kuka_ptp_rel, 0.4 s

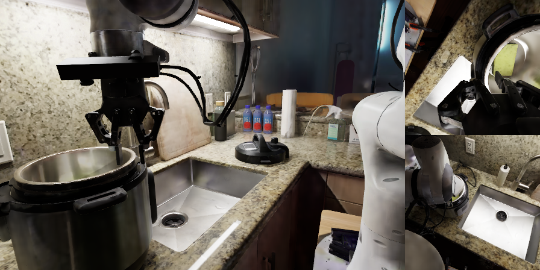R joints 22 -11 3 -128 1 118 83, 447 212 213, 0 0 -100, 84 55 0, 37. Camera 120 518 354, 47 -85 -23, -88 -48 -3

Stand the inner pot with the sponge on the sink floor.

PTP_REL {A1 0.01, A2 0.07, A3 -0.01, A4 -0.05, A5 0.03, A6 0.32, A7 -0.09}
GRIP(0.0)
